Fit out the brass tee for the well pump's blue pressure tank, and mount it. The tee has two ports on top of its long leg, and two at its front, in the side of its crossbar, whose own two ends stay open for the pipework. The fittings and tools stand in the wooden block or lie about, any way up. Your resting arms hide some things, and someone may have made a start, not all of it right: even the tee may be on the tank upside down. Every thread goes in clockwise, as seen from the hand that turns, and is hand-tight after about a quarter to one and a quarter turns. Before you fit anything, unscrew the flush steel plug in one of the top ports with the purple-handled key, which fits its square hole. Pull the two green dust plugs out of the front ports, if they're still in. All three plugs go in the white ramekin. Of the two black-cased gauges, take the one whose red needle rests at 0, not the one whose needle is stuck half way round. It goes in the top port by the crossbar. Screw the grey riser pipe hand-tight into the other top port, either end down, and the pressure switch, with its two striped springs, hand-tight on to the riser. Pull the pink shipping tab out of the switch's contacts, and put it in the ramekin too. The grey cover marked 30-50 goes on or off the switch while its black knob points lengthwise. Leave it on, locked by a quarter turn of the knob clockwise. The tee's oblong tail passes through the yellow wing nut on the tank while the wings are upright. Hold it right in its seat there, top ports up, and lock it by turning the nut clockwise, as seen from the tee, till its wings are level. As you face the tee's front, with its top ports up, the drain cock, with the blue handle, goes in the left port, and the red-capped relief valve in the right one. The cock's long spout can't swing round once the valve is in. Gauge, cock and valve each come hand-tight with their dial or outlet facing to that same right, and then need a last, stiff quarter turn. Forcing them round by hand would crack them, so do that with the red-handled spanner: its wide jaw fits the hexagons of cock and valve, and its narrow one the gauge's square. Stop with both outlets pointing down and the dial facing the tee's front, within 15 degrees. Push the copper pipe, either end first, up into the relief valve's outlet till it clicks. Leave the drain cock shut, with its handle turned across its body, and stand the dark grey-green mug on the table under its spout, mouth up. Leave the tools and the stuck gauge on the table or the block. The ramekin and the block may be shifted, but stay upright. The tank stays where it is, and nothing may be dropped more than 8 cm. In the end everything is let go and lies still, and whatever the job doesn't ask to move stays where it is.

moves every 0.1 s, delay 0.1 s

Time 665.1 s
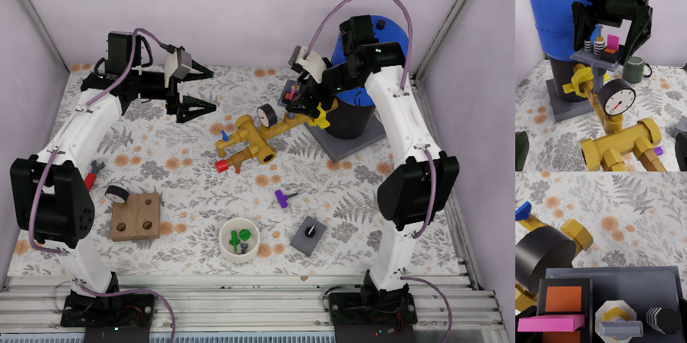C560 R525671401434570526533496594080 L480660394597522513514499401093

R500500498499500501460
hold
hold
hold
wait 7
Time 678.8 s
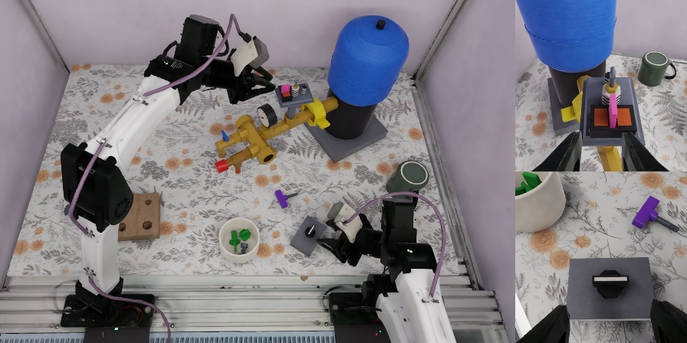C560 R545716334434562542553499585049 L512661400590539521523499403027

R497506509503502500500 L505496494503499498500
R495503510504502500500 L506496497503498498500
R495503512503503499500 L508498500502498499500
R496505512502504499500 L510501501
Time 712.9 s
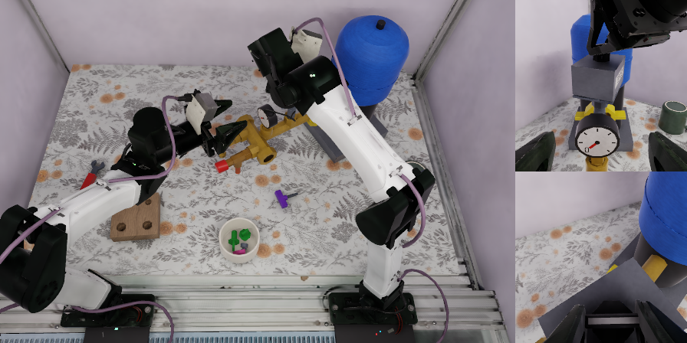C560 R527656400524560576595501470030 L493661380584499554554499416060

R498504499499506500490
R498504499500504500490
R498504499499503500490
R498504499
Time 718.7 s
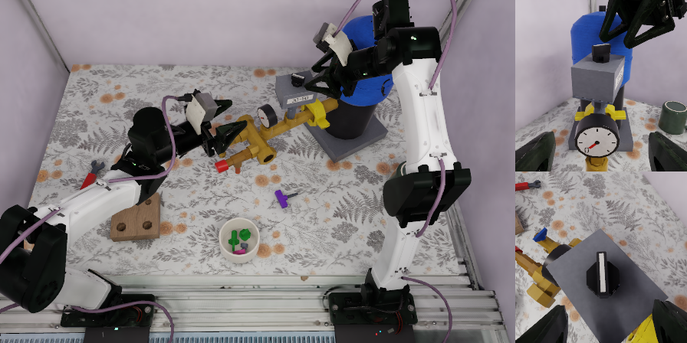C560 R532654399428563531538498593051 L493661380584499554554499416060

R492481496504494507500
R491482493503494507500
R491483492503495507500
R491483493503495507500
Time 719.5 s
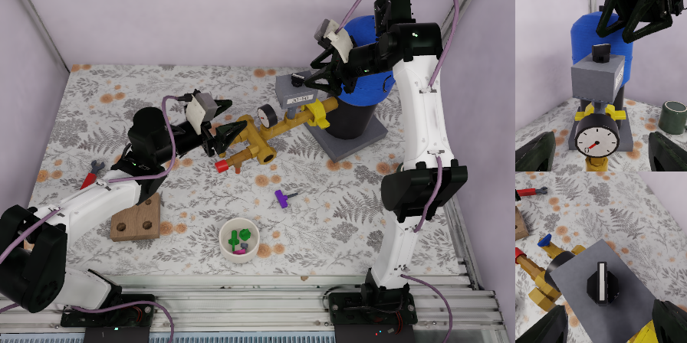C560 R531652399425559528534498594051 L493661380584499554554499416060

R498491497503499502500
R499493498
R500494498
R501496498
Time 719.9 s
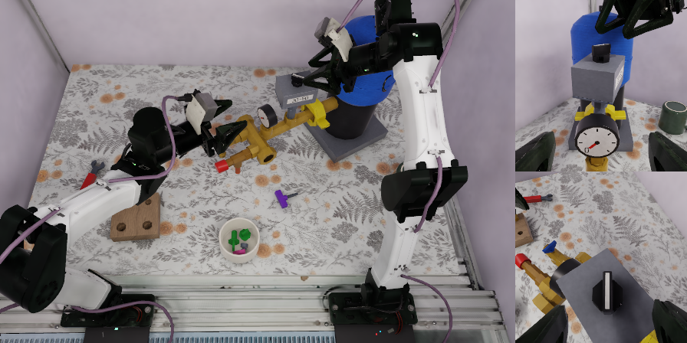C560 R530650399422557528532497595051 L493661380584499554554499416060

R501499499
hold
R500504501
R500505501
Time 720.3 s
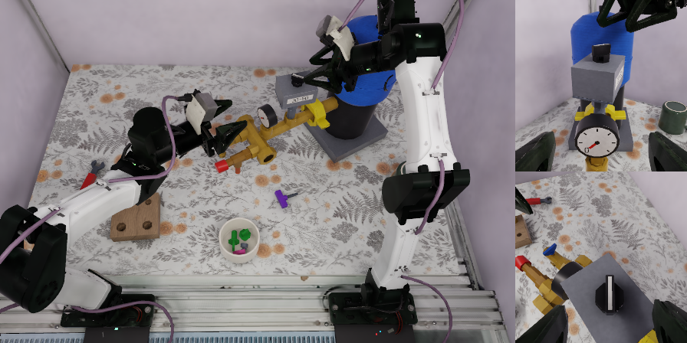C560 R530648398422556529532495595051 L493661380584499554554499416060

R500505501
R501504501
R501503501
R501502501
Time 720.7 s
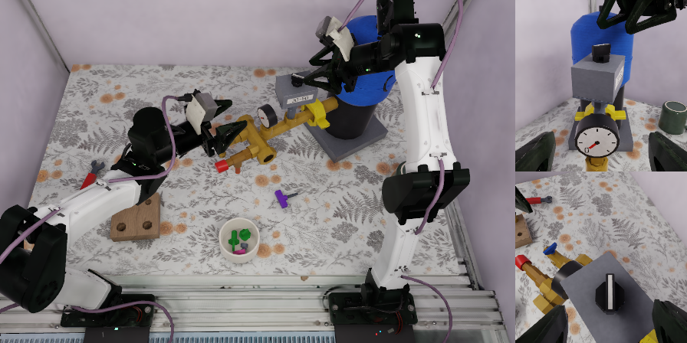C560 R530649398422556529532496595051 L493661380584499554554499416060

R501502501
R501502501
R497504503500500500500
R494506505501499501500
R491508505
R491506503
R489501501
R488497498502500502500
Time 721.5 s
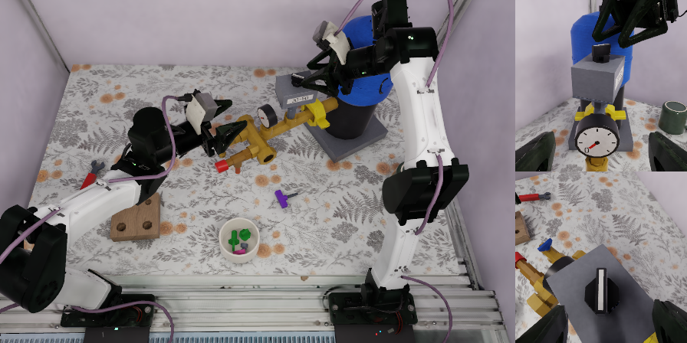C560 R529654400422557528532498595051 L493661380584499554554499416060

R488496498
R489498498501500501500
R490499499
R492498499
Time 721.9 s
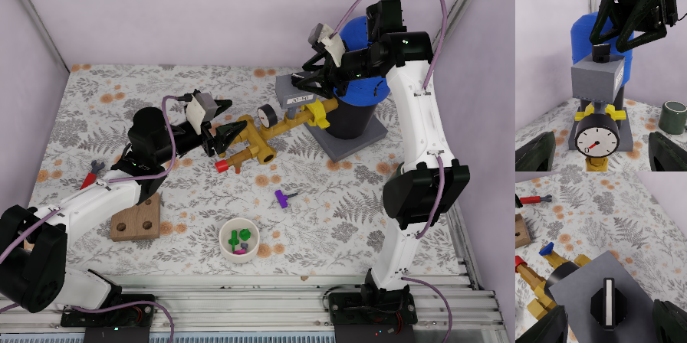C560 R527655400422555528532498595051 L493661380584499554554499416060

R495498499
R496496498
R497496498
R497496498
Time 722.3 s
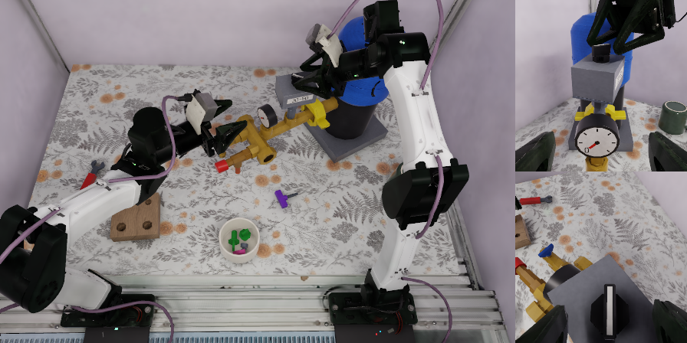C560 R526655400421555528531497595051 L493661380584499554554499416060

R497496498
R497497498
R498497498
R499498499
hold
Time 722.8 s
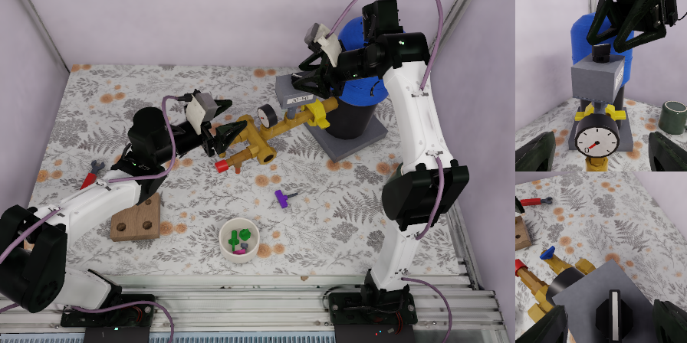C560 R525654400421555528532497595051 L493661380584499554554499416060

hold
R500502501
R500502501499500500460
R500502501499500500460
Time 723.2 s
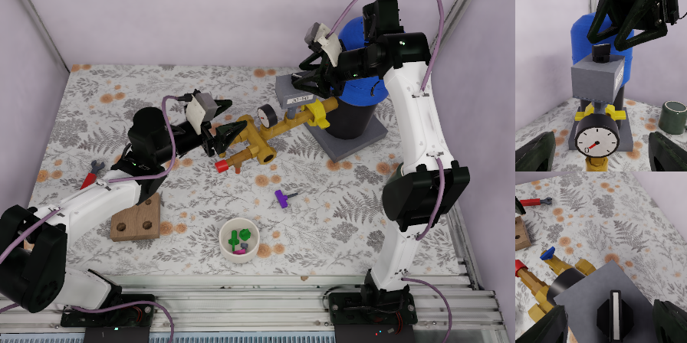C560 R525654399422555528532496595045 L493661380584499554554499416060

R500502501499500500461
R500502501499499500487
R500502500499499500493
R500502499499499500494
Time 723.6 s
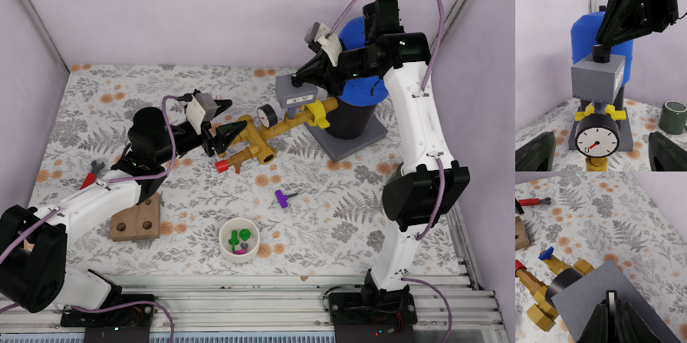C560 R525654400422555529532496595006 L493661380584499554554499416060

R500502500499499500494
hold
hold
hold
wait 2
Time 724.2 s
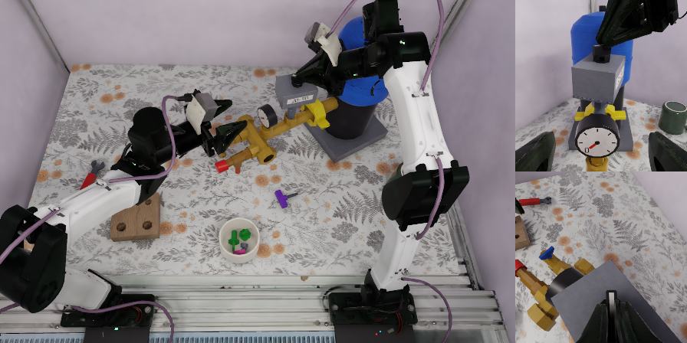C560 R525654400422555529532496595006 L493661380584499554554499416060

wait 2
R501499506501508500494
R502497512502516500494
R503498511502523501494
R503499508501529500494
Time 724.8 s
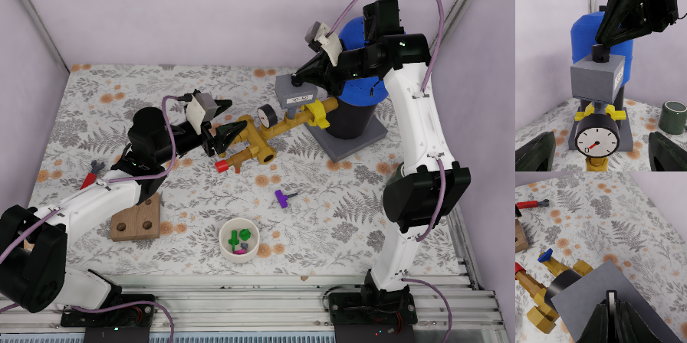C560 R525654400422555532536497593006 L493661380584499554554499416060

R503499508501528500494
R504499509501527500494
R505499508500524501494
R506500507501523500494
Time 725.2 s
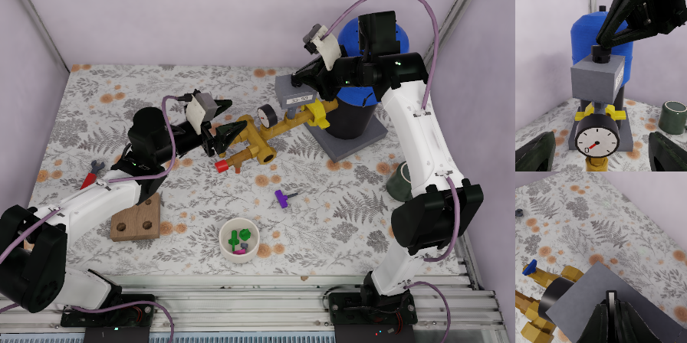C560 R525654400431555547554497584006 L493661380584499554554499416060

R506500507501522500494
R506501506501522500494
R507501506501522500494
R507501505501522500494
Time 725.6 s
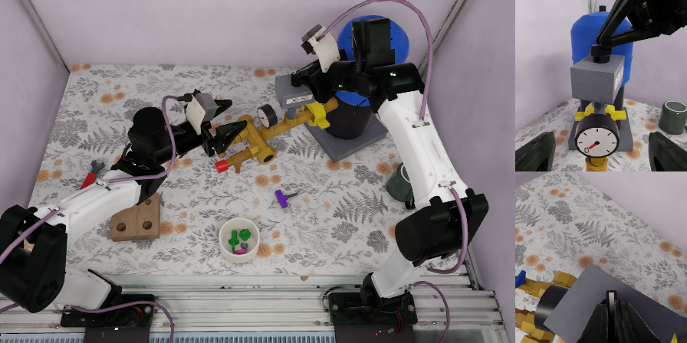C560 R525654400438555556566497575006 L493661380584499554554499416060

R508501505501522501494
R508502505501522501494
R508502504501522501494
R509502504501522500494
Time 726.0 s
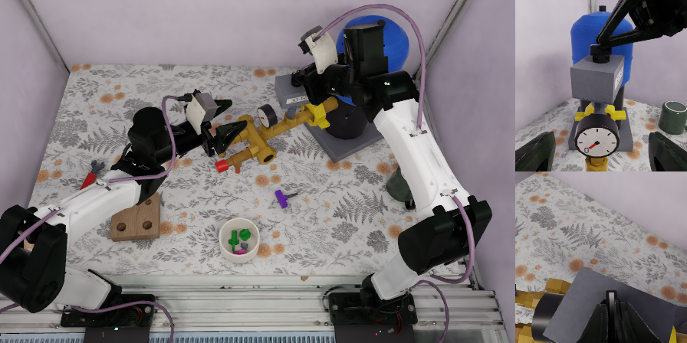C560 R525654400447555565576497565006 L493661380584499554554499416060

R509503503501522500494
R509503503501522500494
R513503503501524500494
R516504504501527501494
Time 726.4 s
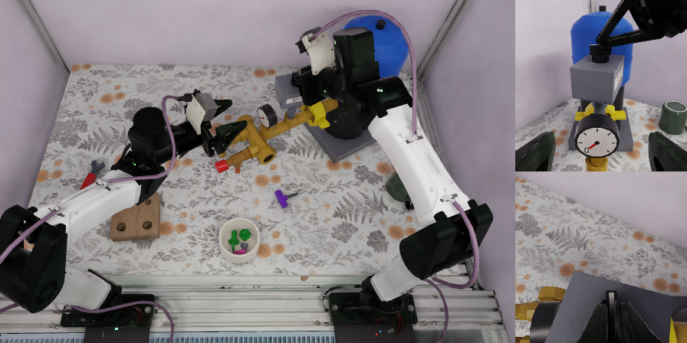C560 R525654400457555571585497553006 L493661380584499554554499416060

R514504502501529501494
R512504500501530501494
R509504500501526500494
R506504500501520501494
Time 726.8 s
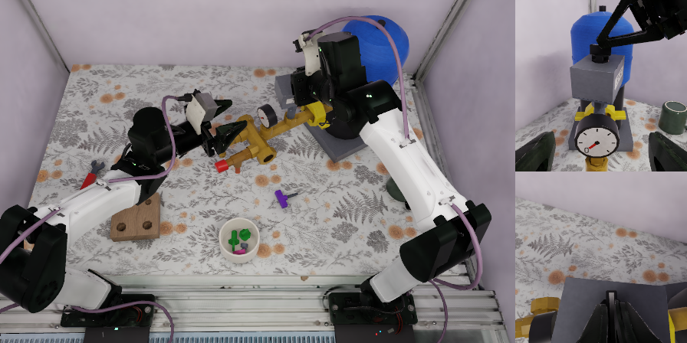C560 R526654400471555578593497536006 L493661380584499554554499416060

R504503500501516501494
R502503499501512501494
R502503500500509501494
R502503500500507501494
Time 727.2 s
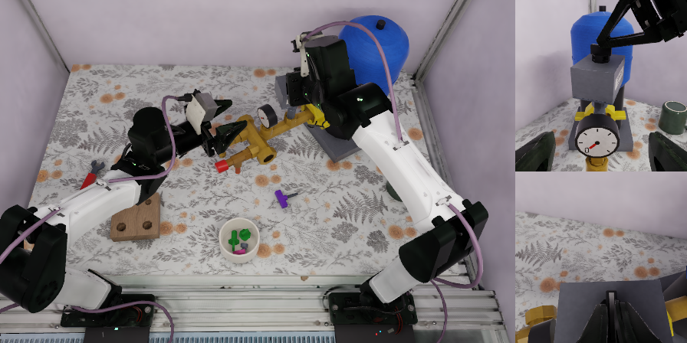C560 R526654400480554582597497526006 L493661380584499554554499416060

R502503499500505501494
R502503499500505501494
R502503499500505501494
R502503499500505501494
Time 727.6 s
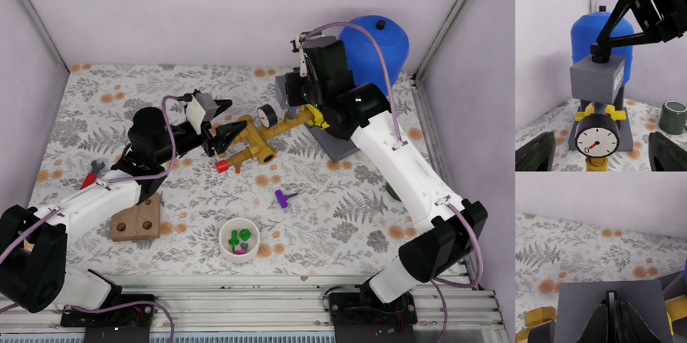C560 R526654400481554582597497524006 L493661380584499554554499416060

R503503500500504501494
R503503500499503501494
R502503500
R502503500
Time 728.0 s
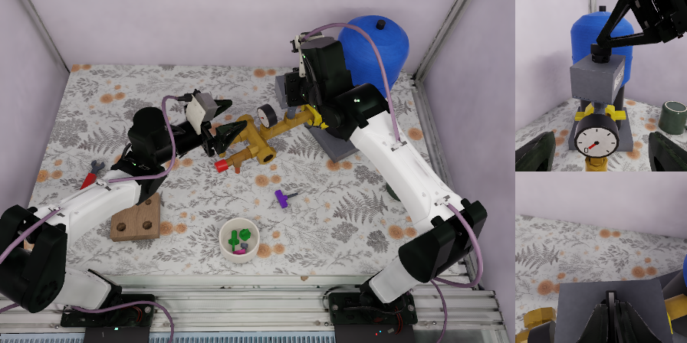C560 R526653399482553583597497523006 L493661380584499554554499416060

R502503500
R502503500
R502503500
R502503500
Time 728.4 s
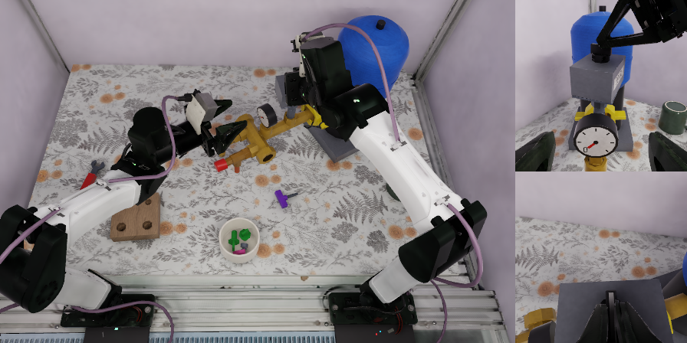C560 R526653400483553583598498522006 L493661380584499554554499416060

R502503499
R502502501
R503501502
R503501502
R503501502
R503501502500500499534
R503501502500500499534
R502500502500500499529
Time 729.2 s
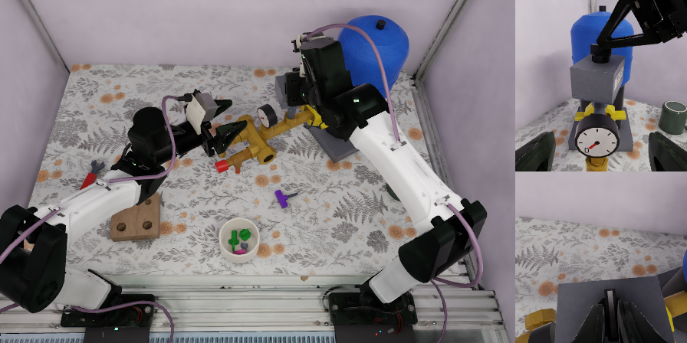C560 R526655399484555582598499520024 L493661380584499554554499416060

R500492504504498499500
R498486504506498500500
R498485504506497500500
R498485504506498500500
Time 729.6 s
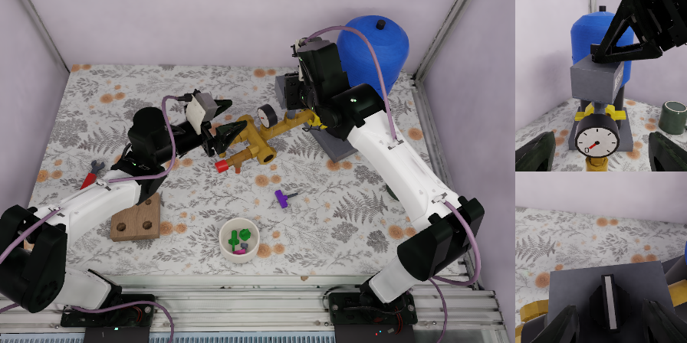C560 R526658399485558580598499519038 L493661380584499554554499416060

R500485497504498499500
R501486490501499499500
R502480483502499500500
R503473479502499501500
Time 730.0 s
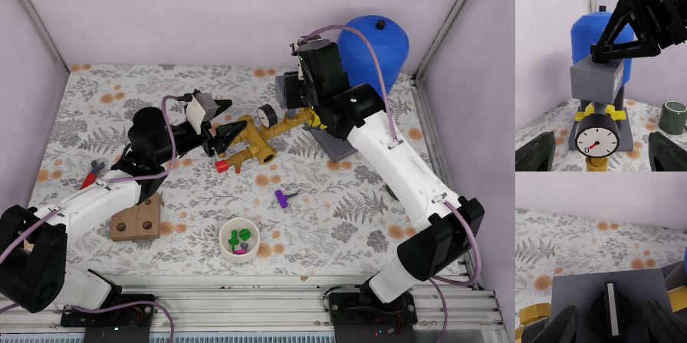C560 R526657399485557581598497521038 L493661380584499554554499416060

R509469476504499503500
R512470474505499504500
R522486473503500503500
R529506472
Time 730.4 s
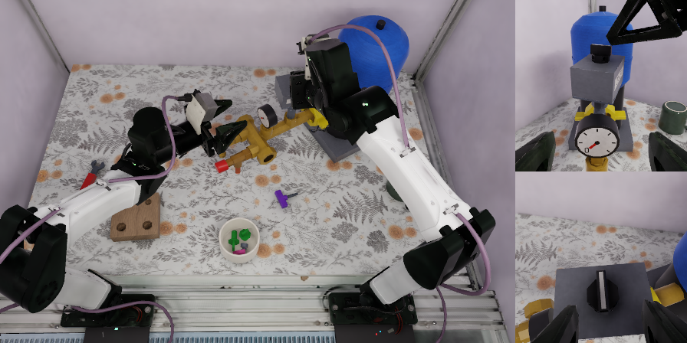C560 R529650394484553583598498521038 L493661380584499554554499416060

R527520478497500500500
R527527483496500500500
R523525485497499501500
R524528484497499501500
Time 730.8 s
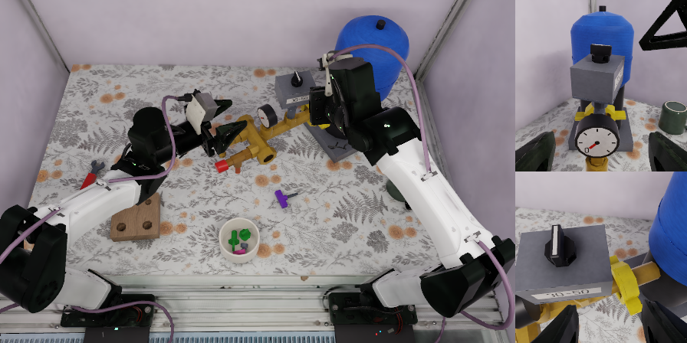C560 R539656388487555582598497518038 L493661380584499554554499416060

R526527482498499502500
R526524483499499502500
R525525483499498502500
R524526484499498502500
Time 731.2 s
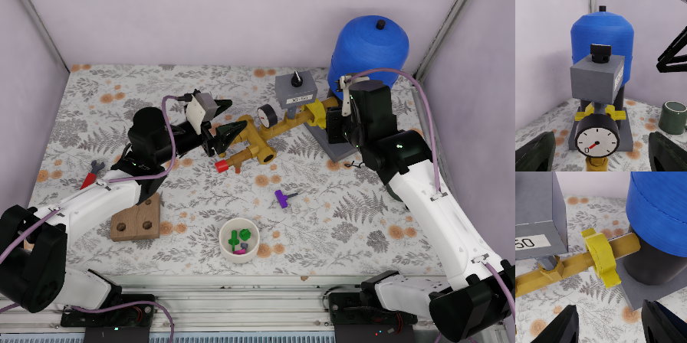C560 R550665383490558581599497514038 L493661380584499554554499416060

R524527484498497502500
R523527484498497502500
R523527485498497502500
R522528484498497502500
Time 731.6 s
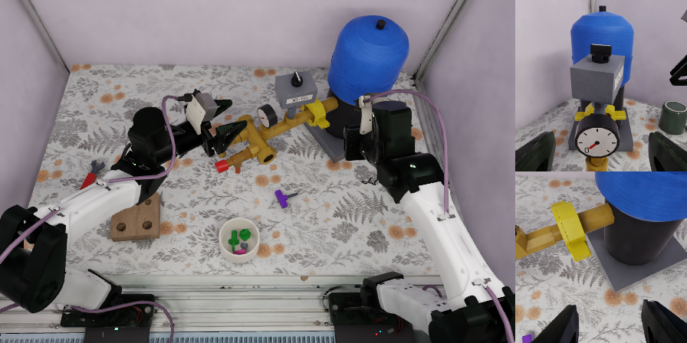C560 R561674378493561579599497511038 L493661380584499554554499416060

R522529485498497502500
R522529485498496502500
R522529485499496502500
R520528486499495501500
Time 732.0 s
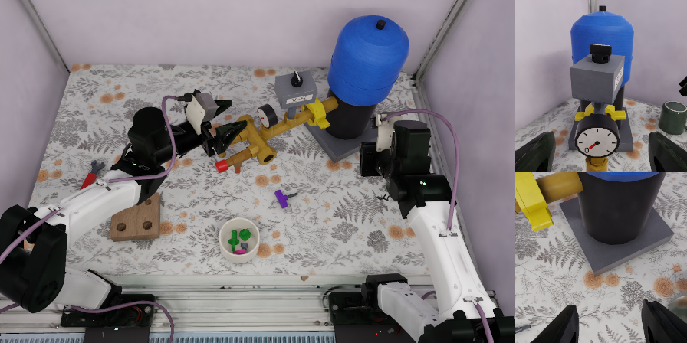C560 R571684373496563578600497508038 L493661380584499554554499416060

R520528486499495501500
R520527486499495501500
R521528487499496502500
R521529486499495502500
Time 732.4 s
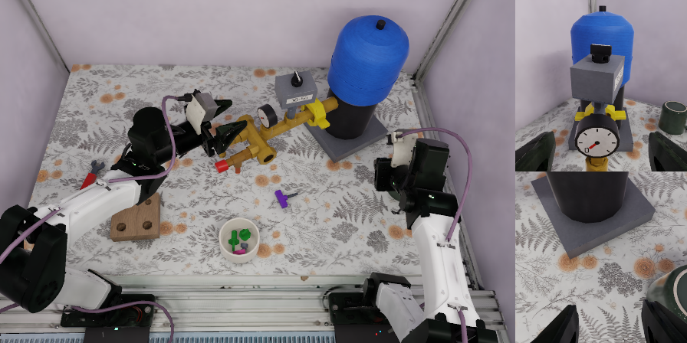C560 R582693369499565576600497505038 L493661380584499554554499416060

R520528487500494501500
R519527488500494501500
R518527488500494501500
R518528489499495502500
